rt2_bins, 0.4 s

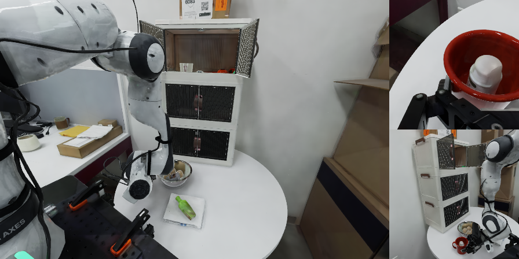R 466 213 40, 53 66 -53, 78 -63 0, 80. Camera 15 -368 625, 80 46 -39, 50 -86 2

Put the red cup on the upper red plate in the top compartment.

0 126 134 184 128 128 127 140
